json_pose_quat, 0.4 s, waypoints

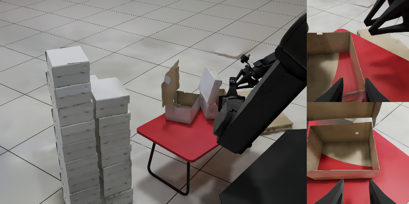R 465 -304 101, 57 62 -53, 73 -68 -1, 31. L 424 -191 85, 54 -76 -36, -82 -58 1, 26. Camera -272 1057 871, 58 -65 -49, -75 -66 -1
{"right": {"position": [0.465, -0.304, 0.101], "rotation": [0.197, -0.803, -0.348, -0.442], "gripper": 0.031}, "left": {"position": [0.424, -0.191, 0.085], "rotation": [0.263, 0.733, -0.378, 0.501], "gripper": 0.026}}

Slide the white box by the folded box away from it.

{"right": {"position": [0.467, -0.308, 0.107], "rotation": [0.196, -0.803, -0.349, -0.442], "gripper": 0.030}, "left": {"position": [0.431, -0.192, 0.075], "rotation": [0.261, 0.736, -0.376, 0.500], "gripper": 0.024}}
